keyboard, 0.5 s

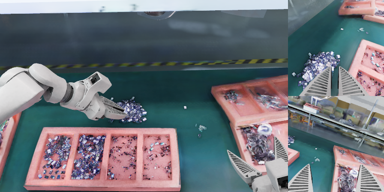R 295 632 358, -2 37 93, 94 -31 15, 119. L -87 717 549, 57 77 29, 46 0 -89, 16. Camera 796, -1 75 66, 100 1 0

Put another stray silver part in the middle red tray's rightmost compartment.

L> a49 f6 w33 q1 z2
